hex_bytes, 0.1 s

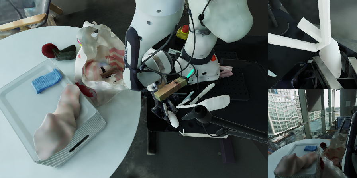R 175 750 232, 43 63 -64, -83 0 -56, 40. Camera 777, 0 89 45, 100 0 0

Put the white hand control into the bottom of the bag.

80E84174880C7BC7F2FF3
